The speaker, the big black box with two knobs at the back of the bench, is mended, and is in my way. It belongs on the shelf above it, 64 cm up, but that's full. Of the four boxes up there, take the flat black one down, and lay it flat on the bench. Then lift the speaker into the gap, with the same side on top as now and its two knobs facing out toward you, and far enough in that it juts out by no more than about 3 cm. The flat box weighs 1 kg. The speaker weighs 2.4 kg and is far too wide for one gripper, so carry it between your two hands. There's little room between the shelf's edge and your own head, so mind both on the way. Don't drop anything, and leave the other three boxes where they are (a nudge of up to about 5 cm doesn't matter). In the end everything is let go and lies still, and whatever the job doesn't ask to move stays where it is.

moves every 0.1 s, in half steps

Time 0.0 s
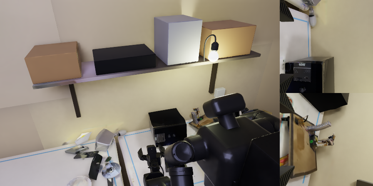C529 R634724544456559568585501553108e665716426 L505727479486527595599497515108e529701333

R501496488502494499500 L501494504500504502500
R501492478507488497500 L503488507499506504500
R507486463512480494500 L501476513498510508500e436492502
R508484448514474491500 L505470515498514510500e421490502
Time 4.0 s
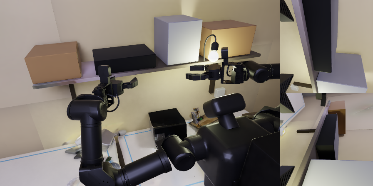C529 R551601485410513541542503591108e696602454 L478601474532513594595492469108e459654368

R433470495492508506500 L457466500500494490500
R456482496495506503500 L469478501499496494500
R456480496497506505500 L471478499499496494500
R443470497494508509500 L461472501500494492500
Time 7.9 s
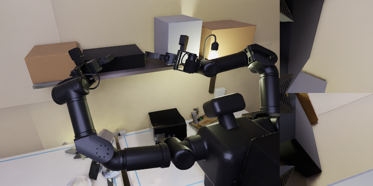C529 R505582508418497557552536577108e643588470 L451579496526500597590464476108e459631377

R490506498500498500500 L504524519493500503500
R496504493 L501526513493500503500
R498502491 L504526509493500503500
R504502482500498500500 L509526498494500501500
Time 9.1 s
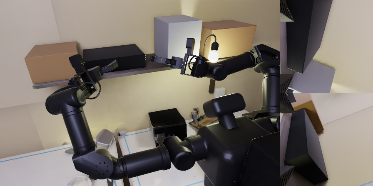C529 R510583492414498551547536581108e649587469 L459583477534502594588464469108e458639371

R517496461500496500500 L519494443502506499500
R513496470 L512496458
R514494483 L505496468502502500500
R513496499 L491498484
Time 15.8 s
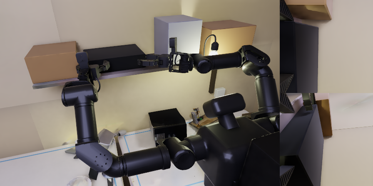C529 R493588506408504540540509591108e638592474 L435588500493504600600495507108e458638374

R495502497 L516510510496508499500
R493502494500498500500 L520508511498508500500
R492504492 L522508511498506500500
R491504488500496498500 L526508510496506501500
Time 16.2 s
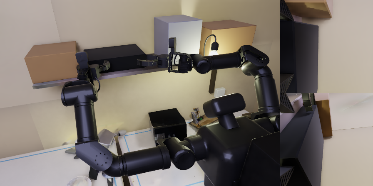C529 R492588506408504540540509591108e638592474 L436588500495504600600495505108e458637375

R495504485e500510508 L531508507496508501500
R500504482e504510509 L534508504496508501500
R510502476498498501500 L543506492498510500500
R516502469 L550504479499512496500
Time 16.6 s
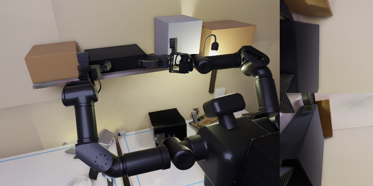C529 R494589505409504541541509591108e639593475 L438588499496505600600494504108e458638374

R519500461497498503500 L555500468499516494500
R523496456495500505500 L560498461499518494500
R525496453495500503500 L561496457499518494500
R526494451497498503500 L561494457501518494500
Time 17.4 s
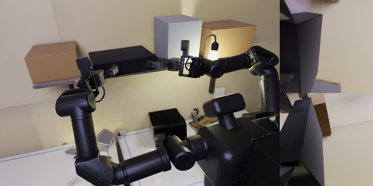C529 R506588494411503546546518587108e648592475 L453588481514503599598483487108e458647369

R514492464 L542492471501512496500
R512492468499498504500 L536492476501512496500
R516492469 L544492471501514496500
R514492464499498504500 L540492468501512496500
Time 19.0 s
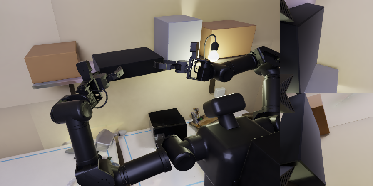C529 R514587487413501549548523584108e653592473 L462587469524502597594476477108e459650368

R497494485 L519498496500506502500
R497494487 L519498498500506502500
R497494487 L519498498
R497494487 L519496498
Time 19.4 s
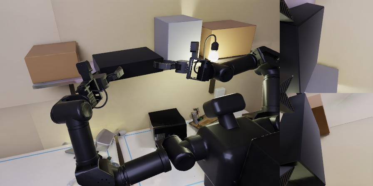C529 R514587487413501549548523584108e653592473 L462587469524502597594476477108e459650368

R497494487 L519498498
R497494487 L519498498
R497494487 L519496498
R497494487 L519496498
R497494487 L519496498
R497494487 L519496498
R499494479 L518496492
R500494473 L520496486
R499494469 L519496482
R499494469 L519496480
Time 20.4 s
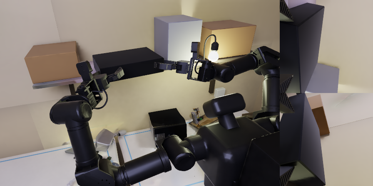C529 R515587485413501550549524584108e653591473 L463587467524502597594477477108e459650368

R501494478501498502500 L510496484
R503494486 L502496490500502498500
R505494495500498502500 L495496495
R508492502 L490496498500500498500
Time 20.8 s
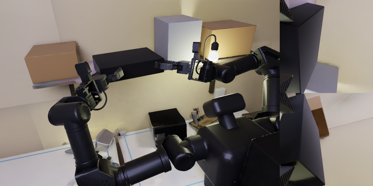C529 R516586484413500549548524584108e654591473 L462586465525502597594476476108e459650368

R507486512495500505500 L485490505500500492500
R505482522488502507500 L487484511497500487500
R504480528486502509500 L484484517495500485500
R504478528486500509500 L483484519495500485500
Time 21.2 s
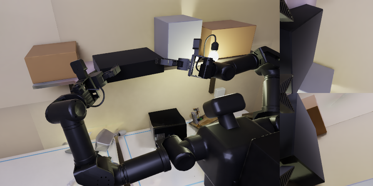C529 R516584487413501550547533582108e654593474 L459583467525501597591467477108e459646369

R494486542489502504500 L480492532492502490500
R485492554492506498500 L480500549491504496500
R478502561493508494500 L479504557490504500500
R475506562494508492500 L478508559490504500500
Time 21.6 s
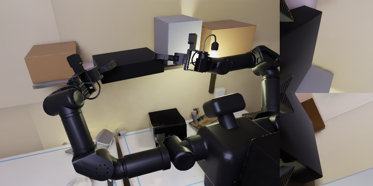C529 R513582498415505553551537578108e652593475 L455582476527505596590464476108e459638371

R485504540497504495500 L489506539494502501500
R486502534497504497500 L488508532494502501500
R485504538497504497500 L488504534496504501500
R486506536497504497500 L490504533
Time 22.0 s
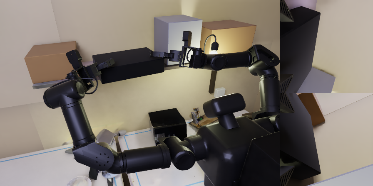C529 R510582505417508555553537576108e648593475 L453582483529508595590464476108e459632374

R486508525 L496510526496502499500
R485510519499502498500 L501510523
R492510515 L502508517
R493510511 L506510512
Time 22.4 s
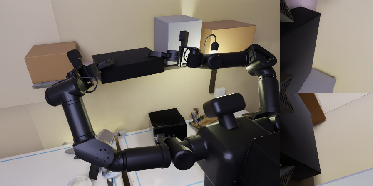C529 R508583507417509555554537575108e645593475 L453583486530509595590463475108e459631375

R490510506 L510510511
R493510504 L508510508
R492510498 L509506504498502500500
R490510491500498498500 L514504503
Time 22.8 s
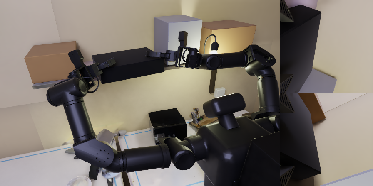C529 R507584508418509556555537575108e644593475 L454584487529509595590463476108e459631375

R489510487 L520502503498504501500
R487512485500496498500 L524502503498506501500
R487512485 L522502503498506501500
R489510485 L520502503498506501500
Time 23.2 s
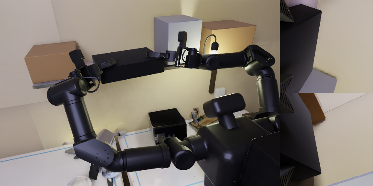C529 R506584508418509556555537575108e643593475 L454584487530510595590464476108e459631376

R489510485 L518502502
R489512485 L518502502
R489512485 L518502502
R489510485 L518502502
R489510485 L518502502
R489510485 L518502502
R489510485 L518502502
R489510485 L518502502
R489512485 L518502502
R489510485 L518502502
R489510485 L518502502
R490506483 L523496499
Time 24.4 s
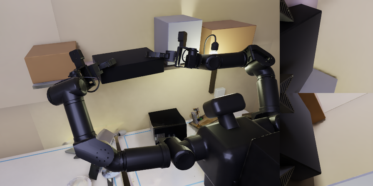C529 R506584508418509556555537575108e644593475 L454584487530510595590464476108e459631376

R490500479500494498500 L527490498500506500500
R503498470502494499500 L538488488502508500500
R513494462 L548486478502508500500
R522488452502494500500 L559484468502508500500
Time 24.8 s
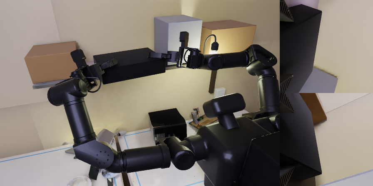C529 R509584505418510556555537575108e646592475 L457584485529511595590463477108e459632374

R524484448503492503500 L562480463504508501500
R528480433509484506500 L563478449510510502500
R529480420513478507500 L564478435513510505500
R530478415515474508500 L564478429513510505500
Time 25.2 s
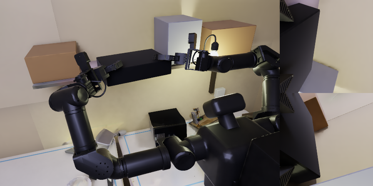C529 R516583496413506549548534581108e655594475 L464583475530507595590465474108e458639371

R530480415514474509500 L564478429516512504500
R522484433511480507500 L553482447512510503500
R524488434509480504500 L555486447509510504500
R534486426511478505500 L564488437511510507500
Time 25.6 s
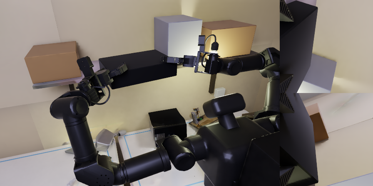C529 R522582485408501538537531588108e665597474 L470581465531501595590469471108e459647368

R528486431511480505500 L558488444509510506500
R533490436510484502500 L563490451507512506500
R545494432508484500500 L572494447505512505500
R542490436506486499500 L569496450503510505500
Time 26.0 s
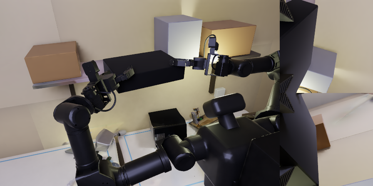C529 R530582476405500531530528591108e675600473 L478581455534498594590472467108e459651367

R545490439507488497500 L572498455503510507500
R552496436507490496500 L576504456500512508500
R549492441507490497500 L573504460499512506500
R551500456505494497500 L575514476497512505500
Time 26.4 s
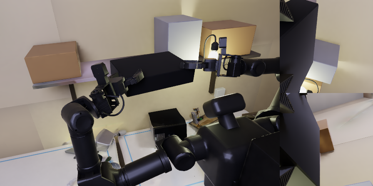C529 R541584468404504527528525593108e684603468 L489582448537500593590475464108e460654366

R561510469503498497500 L582522490497514503500
R560512473 L582526492497514503500
R557516483502502500500 L580530502495516503500
R559522493500506500500 L579534512493516503500
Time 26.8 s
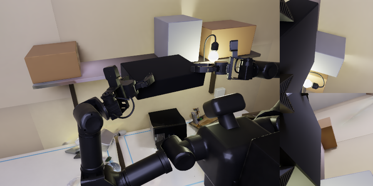C529 R553589467405507530531525592108e695610463 L501587448542502591588475460108e460657365

R558522497500506500500 L581536515493516503500
R560524500500506500500 L581536513493518503500
R559524501498506500500 L583536513494518501500
R557524501499506498500 L579536514494516501500
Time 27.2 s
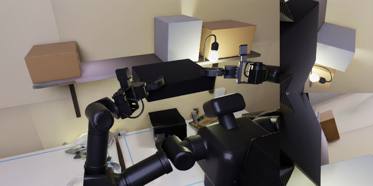C529 R566595470407510536538527589108e705620457 L513594453548506588585473455108e460659365

R557526501500506500500 L579540514493516503500e502500490
R558528499500504500500 L579542514493516503500e502500490
R555530501498504500500 L577542512494516501500
R551534500 L572546507496514501500
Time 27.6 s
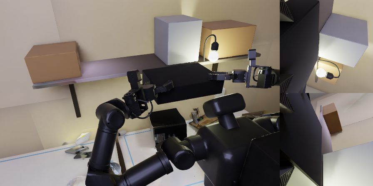C529 R578603472410512541543528586108e712633449 L525601457553509584582472451108e461660364

R548542499500498500500 L569554504496514501500
R541544499 L565552505496512501500
R537548500 L561556504496512501500
R533554498498492501500 L558558499498510501500
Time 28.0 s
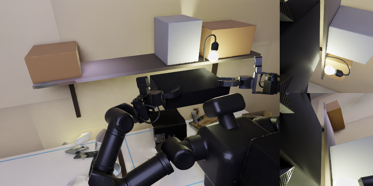C529 R588612473410512541543527586108e717648439 L534612460556511582581473448108e462665363

R530552495498492501500 L552556498498510500500
R514530493498494501500 L538534495498508500500
R510524492498494501500 L534528494498508500500
R511526490498492501500 L534528494498508500500
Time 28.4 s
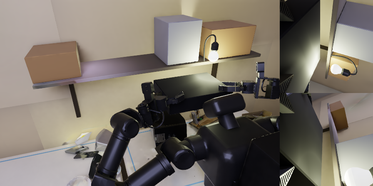C529 R593620474409513539541527587108e717658431 L539619460558511581580473447108e464669362

R510524492498492501500 L534530494496508499500
R507518489500494502500 L530524493498508500500
R505514489500494502500 L528518492498508500500
R501512488500494502500 L526516494499506498500
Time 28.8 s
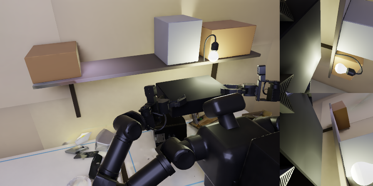C529 R596624475408513538540527587108e717664427 L542623461559512580580473446108e465671362

R499510487498494501500 L524514493499506498500
R499510485498494501500e494522501 L522514493498506500500
R499510485500492502500e494524501 L522512493500506500500
R499506487500492502500 L522512493500506498500
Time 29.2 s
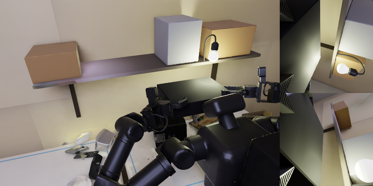C529 R597627475408514537540527588108e716668426 L543626461558512580580473446108e465673361

R497500487500494502500 L521508490499508498500
R493498486499494504500 L519504490498508500500
R493496484499494504500 L516502491498506500500
R491498484 L514502491
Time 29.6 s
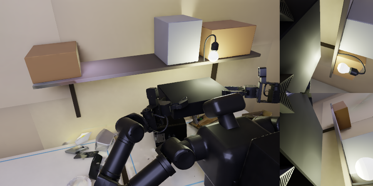C529 R598627476408513537539528588108e715669425 L544626461559512580579472445108e465673361

R490498483 L514502491
R490498483 L514502491
R491496484 L514500491
R491496484 L514500491
R491496484 L514502491
R491496484 L514502493
R491496484 L514502493
R491496484 L514502491
R491496484 L514500491
R486510497 L511512505500506500500
R482522508 L507526516500506500500
R476534517500494502500 L502538527499506498500
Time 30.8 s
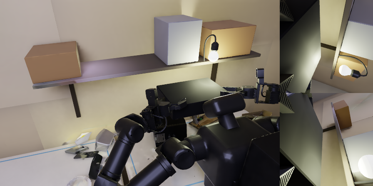C529 R597630479408513537539526588108e715670425 L543630465559512580579474445108e466674361

R472540524501494502500 L501542533500508498500
R471546526499494504500 L502546537500508498500
R469548528497494503500 L501548539499508496500
R469548528499494504500 L499550539499508496500
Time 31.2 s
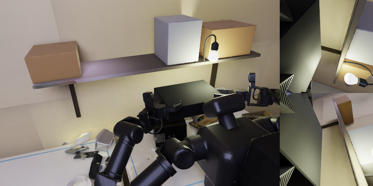C529 R593639489408511538540525588108e714673425 L539639475560511579579475444108e467678362

R467548525499492504500e491520514 L499550539499508496500
R474530504497492503500e491518512 L506528520499506496500
R474524506499492506500 L508528518499508496500
R471532520503494505500 L505538530502508499500
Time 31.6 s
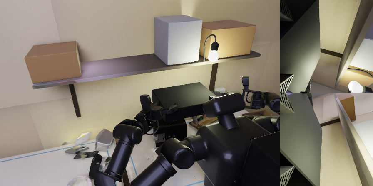C529 R590647497408510539540524588108e713675427 L536647483560509579579476443108e468679362

R475530509499492504500 L510534521499508498500e499510512
R476534498499492506500 L510538511501508494500e512526503
R474546498500494508500 L508548510506506493500
R476558480498494510500 L512562494502506490500
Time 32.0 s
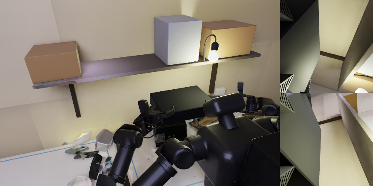C529 R588657502408508539540523589108e711679424 L534657488560507579578476442108e472685361

R480554462499494514500 L516558475505506489500
R486546447499496514500e462558409 L518550459507504489500
R488542438499496514500 L522546450507504489500
R490536438501496515500 L524542448507504489500
